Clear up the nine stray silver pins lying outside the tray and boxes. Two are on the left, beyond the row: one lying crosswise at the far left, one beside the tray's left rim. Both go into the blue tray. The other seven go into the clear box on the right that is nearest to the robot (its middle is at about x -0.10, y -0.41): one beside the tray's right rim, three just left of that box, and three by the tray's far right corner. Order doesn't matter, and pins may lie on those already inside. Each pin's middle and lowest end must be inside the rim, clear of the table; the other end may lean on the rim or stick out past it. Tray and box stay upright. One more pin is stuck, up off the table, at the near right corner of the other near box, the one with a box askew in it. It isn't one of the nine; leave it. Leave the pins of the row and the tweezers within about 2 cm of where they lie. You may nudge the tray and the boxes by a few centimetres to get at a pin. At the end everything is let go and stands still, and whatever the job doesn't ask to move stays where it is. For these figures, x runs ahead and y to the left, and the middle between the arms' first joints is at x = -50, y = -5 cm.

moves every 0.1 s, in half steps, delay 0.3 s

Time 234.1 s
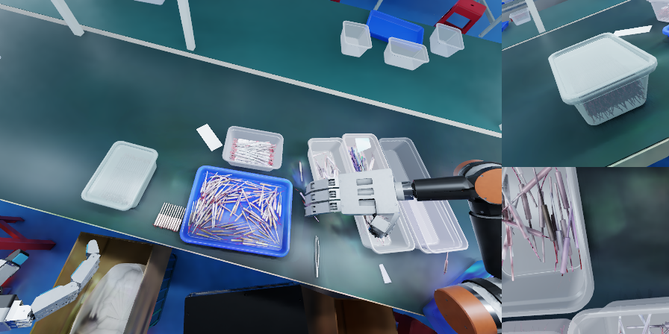C564 R586640278558582500563455436139e638607230 L394632254494535593600499506107e365617183

R501500495497498499500
R502500496
R502500496
R501500495
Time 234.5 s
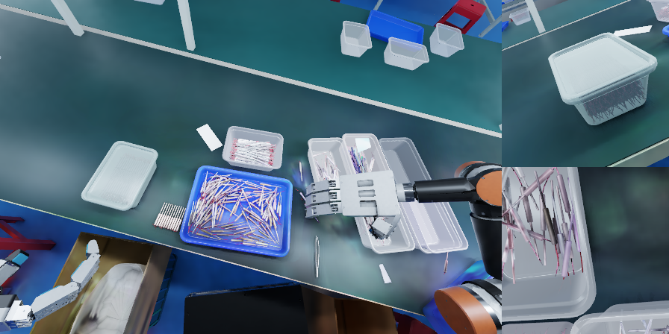C564 R586640277558582500563455437139e638607230 L394632254494535593600499506107e365617183

R501500495
R504500495
R504500495
R502502496500498500500
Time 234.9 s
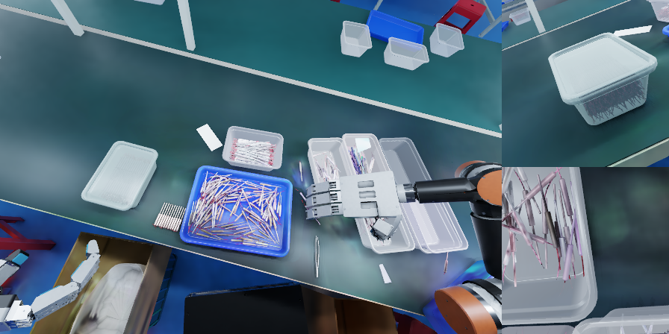C564 R586640276558582500563455437139e638607230 L394632254494535593600499506107e365617183

hold
hold
hold
hold
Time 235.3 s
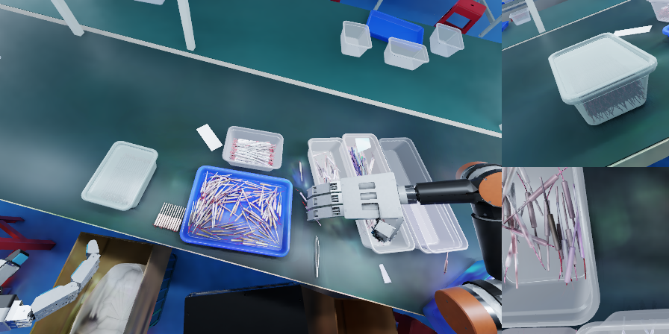C564 R587640276558582500564455438138e638607230 L394632254494535593600499506107e365617183

hold
hold
R500498500
R498496501
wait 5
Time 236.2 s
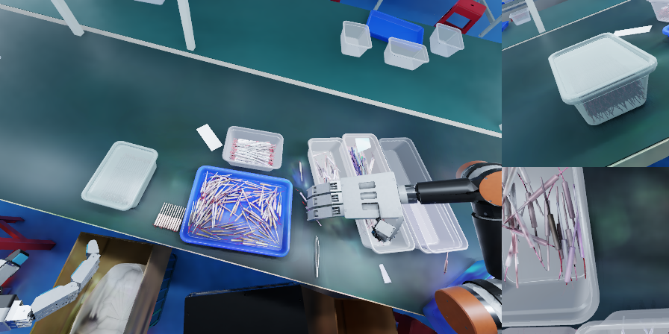C564 R587639276558581500564455438138e637607230 L394632254494535593600499506107e365617183

R496498500504496502500e495504499
R483490503514486504500e475512494
R468480505523478507500e452520489
R456474505529474513500e433526481
R454476501530474515500e424528473
R459482497527478514500e421526468
R466492490522484513500e427520467
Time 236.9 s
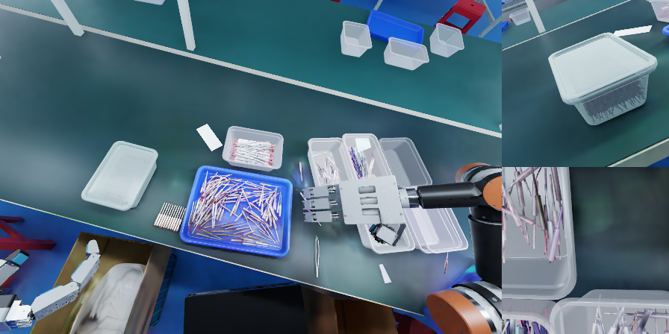C564 R582636277552582522575468442138e629610227 L394632254494535593600499506107e365617183

R474498488513488511500e440514470
R485500490507494508500e463508480
R494500497e486504492
hold
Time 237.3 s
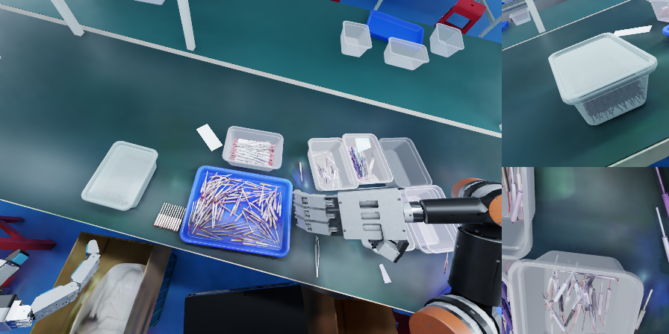C564 R575634276541581543585484449138e616615222 L394632254494535593600499506107e365617183

hold
hold
hold
R498500501e500500500
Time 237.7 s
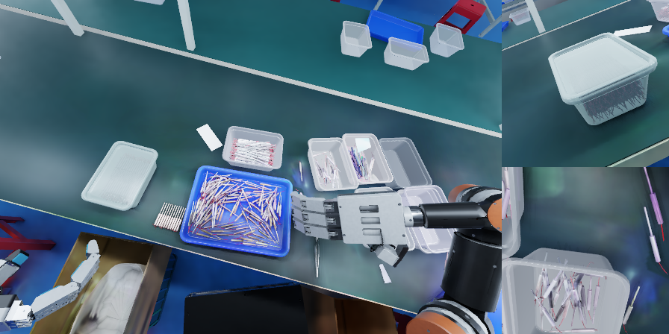C564 R573634276539581544585487449138e612616219 L394632254494535593600499506107e365617183

R494502501501502502500e501504495
R488504503503504505500e502508487
R481508507504506507500e501512483
R475508508505508509500e501516478
R471508506506510510500e502518471
R466510506505512513500e503522466
R465510507507514517500e504524460
